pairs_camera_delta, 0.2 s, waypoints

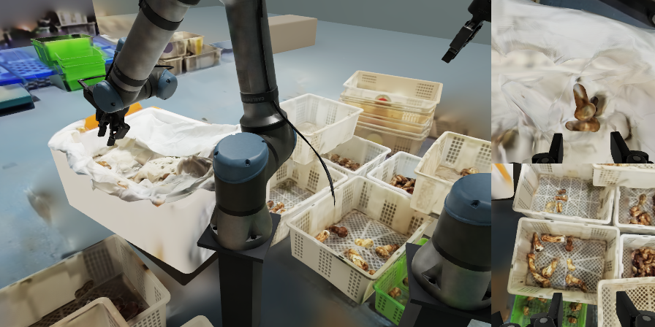R 564 -296 927, -27 68 68, 64 -40 66, 50. L -440 -80 1056, -44 77 47, -72 -61 34, 46. Camera 979, 0 -86 -52

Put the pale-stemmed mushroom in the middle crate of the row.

R: position x=+0 y=+0 z=+0 grip=-1 | L: position x=-12 y=+26 z=+21 rotation rx=-0.3 ry=-0.4 rz=+0.4 grip=+1
